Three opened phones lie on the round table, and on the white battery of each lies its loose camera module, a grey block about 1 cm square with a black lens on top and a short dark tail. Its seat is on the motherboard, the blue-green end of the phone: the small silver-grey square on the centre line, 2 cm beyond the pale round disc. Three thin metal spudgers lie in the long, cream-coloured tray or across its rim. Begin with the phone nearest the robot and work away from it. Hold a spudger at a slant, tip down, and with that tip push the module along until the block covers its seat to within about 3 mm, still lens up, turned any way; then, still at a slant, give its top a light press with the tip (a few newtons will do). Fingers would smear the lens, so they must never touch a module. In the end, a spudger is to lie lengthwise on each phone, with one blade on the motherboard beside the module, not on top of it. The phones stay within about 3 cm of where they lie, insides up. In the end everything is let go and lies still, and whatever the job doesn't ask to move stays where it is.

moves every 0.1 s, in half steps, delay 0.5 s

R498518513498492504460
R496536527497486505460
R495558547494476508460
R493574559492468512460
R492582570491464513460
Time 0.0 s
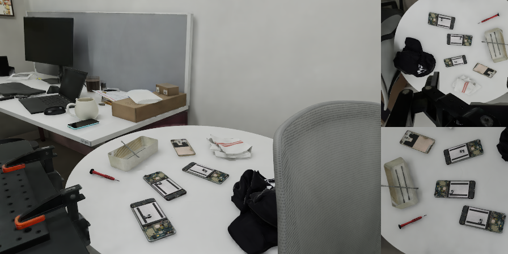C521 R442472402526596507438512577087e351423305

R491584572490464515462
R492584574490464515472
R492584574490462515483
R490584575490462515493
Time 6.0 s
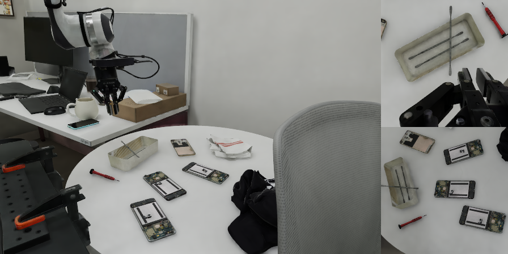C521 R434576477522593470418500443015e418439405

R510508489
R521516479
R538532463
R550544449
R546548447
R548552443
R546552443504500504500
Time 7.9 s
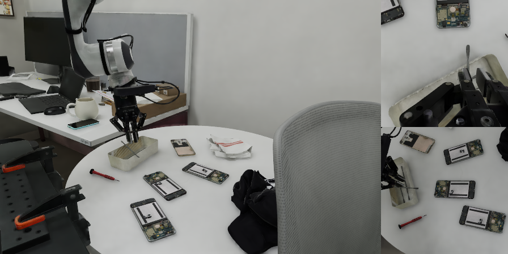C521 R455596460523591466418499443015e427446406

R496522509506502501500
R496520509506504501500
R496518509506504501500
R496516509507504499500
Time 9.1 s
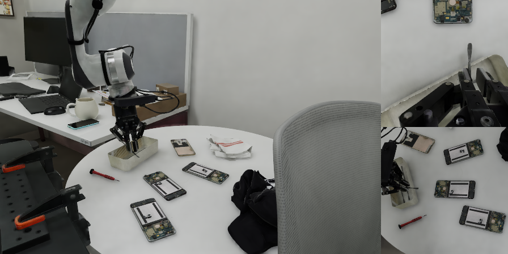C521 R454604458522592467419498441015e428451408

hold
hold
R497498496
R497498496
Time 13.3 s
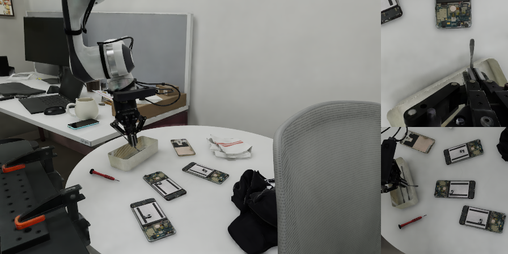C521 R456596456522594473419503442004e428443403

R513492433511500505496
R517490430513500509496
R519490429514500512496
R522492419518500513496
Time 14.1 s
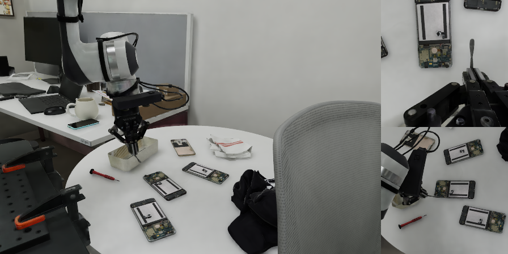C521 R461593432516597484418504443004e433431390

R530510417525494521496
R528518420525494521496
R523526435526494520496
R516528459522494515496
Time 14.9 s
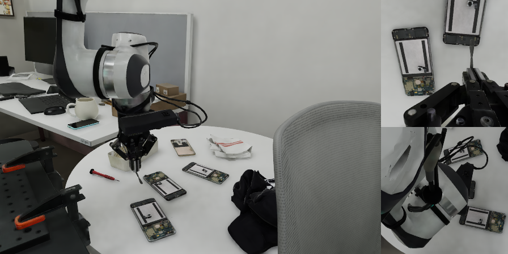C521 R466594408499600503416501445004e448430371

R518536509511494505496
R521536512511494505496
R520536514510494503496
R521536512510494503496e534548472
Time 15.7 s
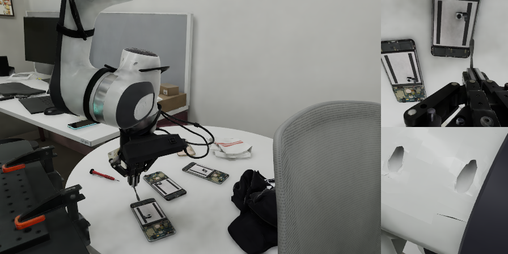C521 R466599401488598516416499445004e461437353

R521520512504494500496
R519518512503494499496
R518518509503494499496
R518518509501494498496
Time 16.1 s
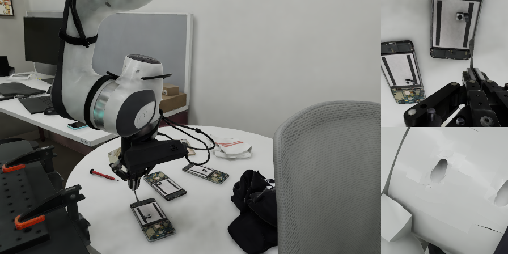C521 R466602401487597518416499445004e463440351

R515518505
R510514503
R504510500
R501504498
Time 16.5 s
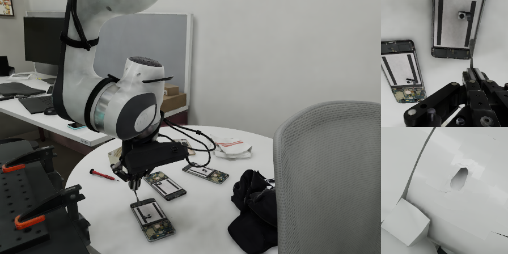C521 R467602401486597520416499445004e464442349

hold
R499496497
R499496497
R499496497
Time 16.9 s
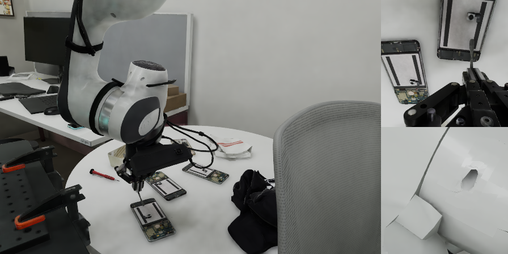C521 R468604403486597520418500443004e466444349

R501494498
R501494498
R501494498
R501494498
R501496498
R501496498
R499496497
R496498498
R496498498
R496498498
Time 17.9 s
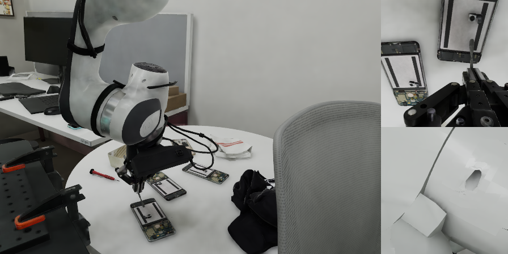C521 R469605403486597520418500443004e466445349

R496498498
R496498498
hold
hold
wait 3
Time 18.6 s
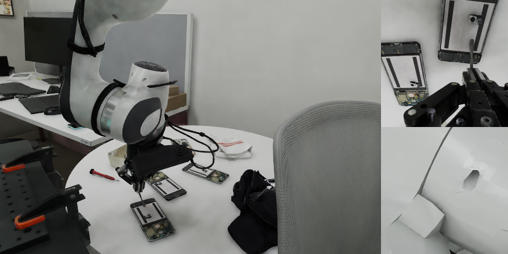C521 R469605402486597520418500443004e466444349

R502506501
R504512502
R504516500
R507520499497502501496
R509524495
R511526496
R513526495
R515526496
R515526496
R515524496498500499496e511522510
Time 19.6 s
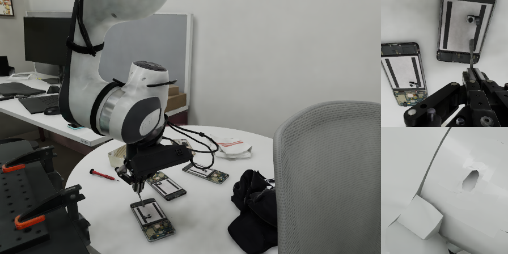C521 R469604402486597519418499443004e466444349

R512524499e510522512
R511524501
R510522503
R509522504
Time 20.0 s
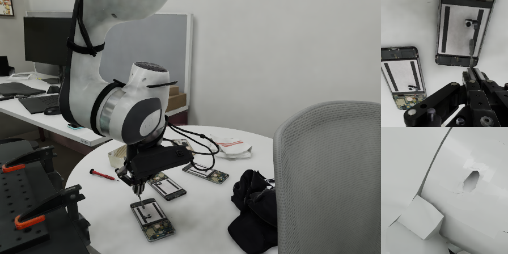C521 R469605401486597518417499444004e466444349

R509522504
R508520506
R506516505
R502510505
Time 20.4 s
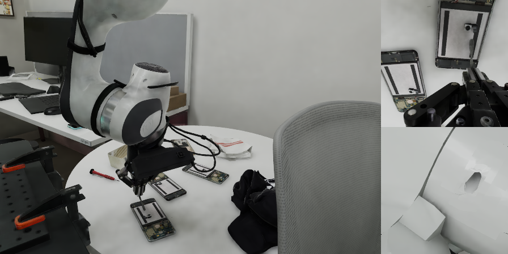C521 R470605400486597518417498444004e466444349

R501504503
hold
hold
hold
R503498495
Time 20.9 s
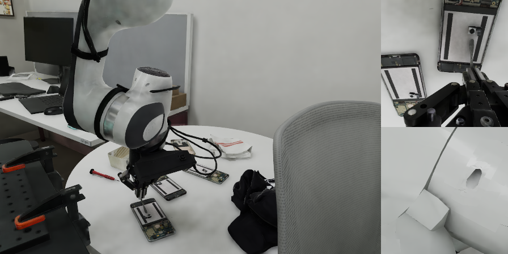C521 R471608400486598517417498444004e467446350

R505500489
R506500487
R506500487
R505500489e499498497
R505500489e499498497
R505500489
R500498491
R496498494
R496498496
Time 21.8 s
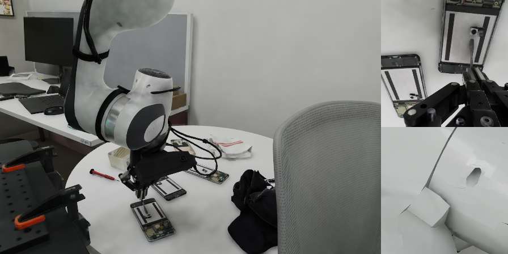C521 R471608400486598517417498444004e467447350

R496498496
R495498497
R495498497
R495498497
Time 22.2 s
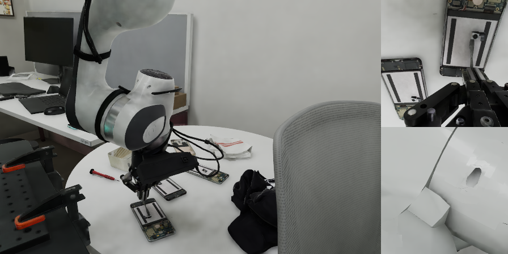C521 R472609399487598517417498444004e467447350

R495498497
R495498497
R495498497
R495498497
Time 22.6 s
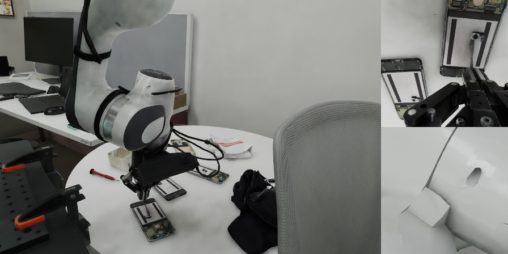C521 R472609399487598517417499444004e467447350

R496498498e497496505
R497498496e497496501
R497498496
hold
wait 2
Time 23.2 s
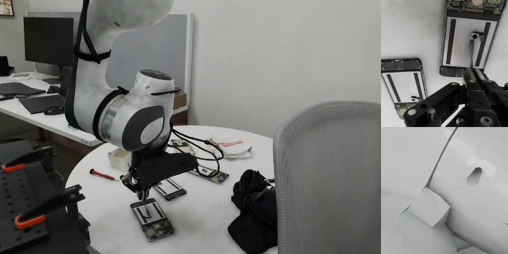C521 R472609399487598518417499444004e467447350

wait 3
R502496501
R502496501
R502496501
R504496502
R504496502
R503496504
R501498503
hold
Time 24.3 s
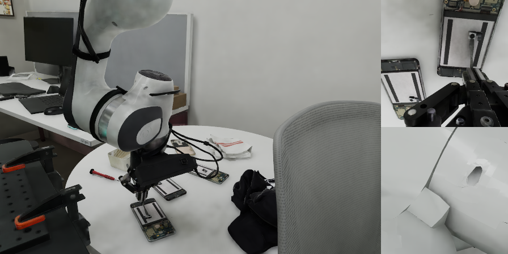C521 R471609399486597518417498444004e467447350

hold
hold
hold
hold
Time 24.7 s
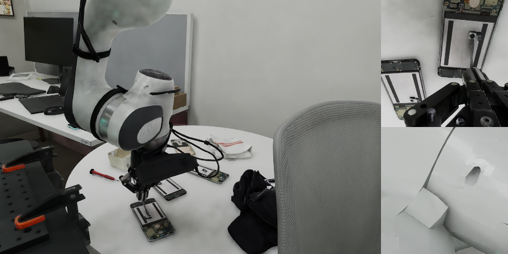C521 R472608398486598517417499444004e467446350

hold
R504500496
R507500490498500499496
R508500488e499498502
R507500490
R504500491
R504500493
R503500495
R503500495
R503500495
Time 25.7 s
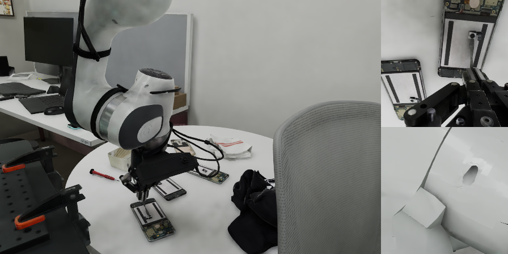C521 R472608398486598517417498444004e466446350

R502502496
R502502496
hold
hold
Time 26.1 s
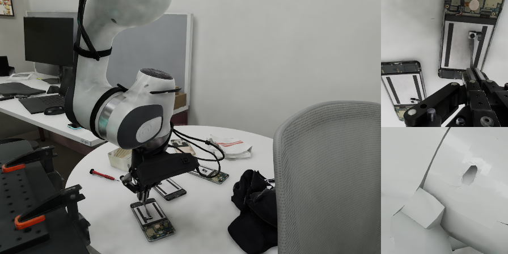C521 R472608398486598517417498444004e466446350

hold
hold
R504500497
R508500493499502497496
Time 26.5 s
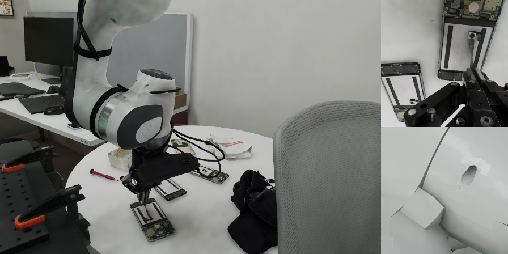C521 R473608397487598516418498443004e466446350

R510500489
R508500493
R504498500
R503498504
R500500504
R500500504
R500500504
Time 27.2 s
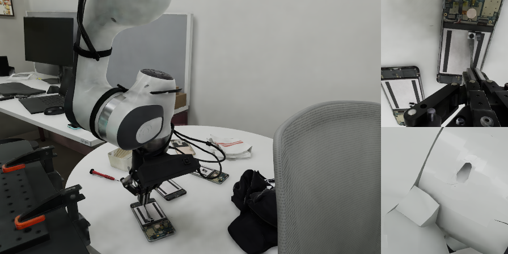C521 R473609395487598515418498443004e466445351

hold
hold
hold
hold
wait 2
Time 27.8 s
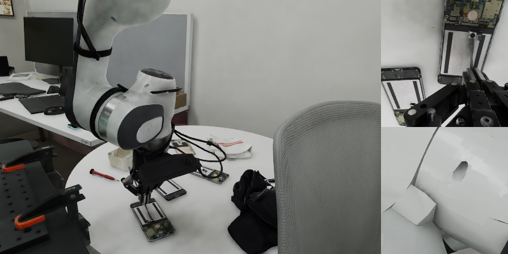C521 R474608395488598515418499443004e466445351

R502502496
R506502492
R507502490
R506502492
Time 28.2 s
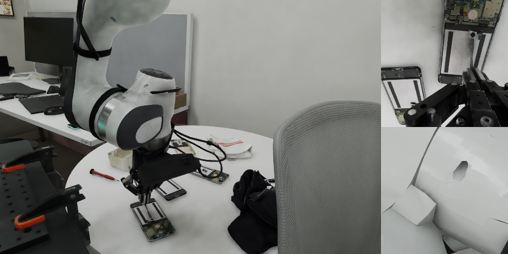C521 R474608396488598516418499443004e466445351

R505502494
R504502496
R504500496
R504500497
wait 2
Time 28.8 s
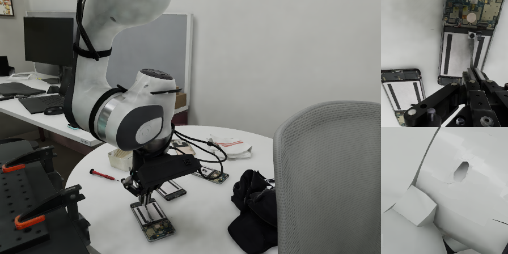C521 R474609395488598515417499444004e466445351

R498502504
R498502504
hold
hold
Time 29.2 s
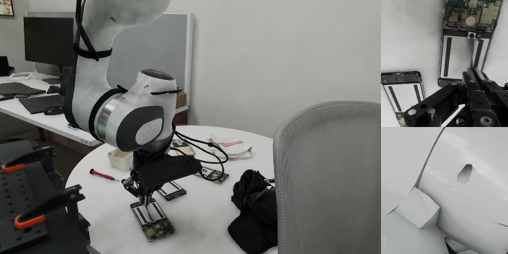C521 R475609394488598516417499445004e466445350

hold
R499504497
R501504498
hold
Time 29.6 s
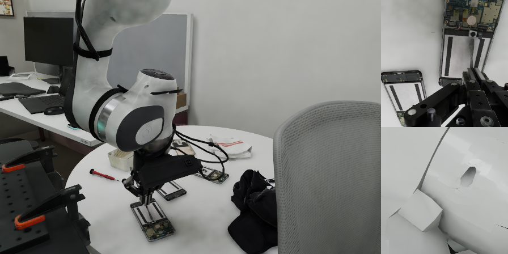C521 R475608394488598516417499445004e466445349

hold
hold
hold
hold
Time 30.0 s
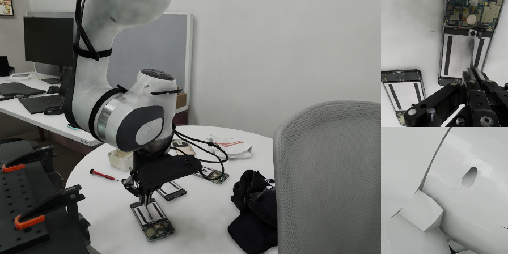C521 R475608394488598516417499444004e466445349

hold
hold
hold
hold
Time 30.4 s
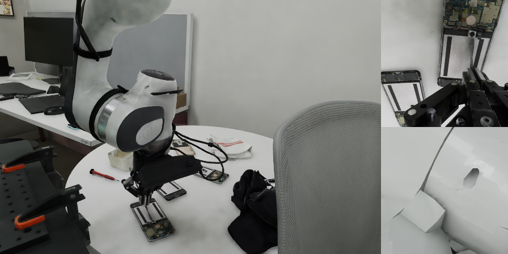C521 R475609394488598516417499444004e466445349

R501500494496496498496
R504500488496494498496
R504500488496494498496
R505500489497496496496
R504498491
R504498491
R503498495
R504498496
